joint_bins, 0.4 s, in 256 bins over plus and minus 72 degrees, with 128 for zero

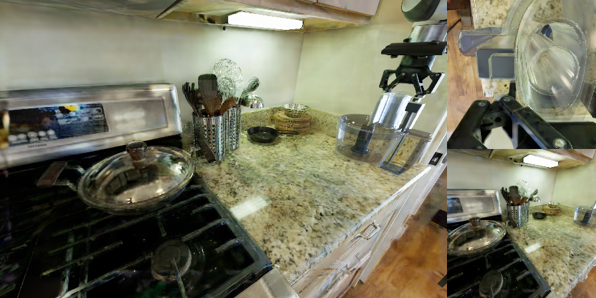R joints 26 8 -60 -120 9 125 50, 466 -306 223, 1 0 -100, 100 0 1, 72. Camera 199 507 365, 78 -42 -46, -47 -88 0

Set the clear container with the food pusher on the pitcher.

129 124 127 130 124 124 131 255
